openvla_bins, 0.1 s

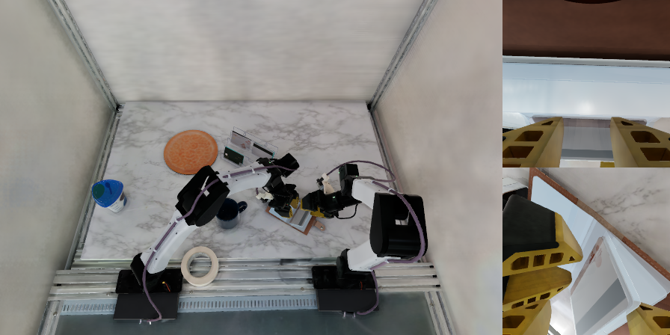R 197 149 999, -66 34 66, 75 38 55, 50. L 150 156 1025, 49 68 54, 49 -73 47, 30. Camera 970, 2 -51 -86

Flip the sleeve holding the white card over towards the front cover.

128 128 128 128 128 128 137 128 128 128 128 128 128 81
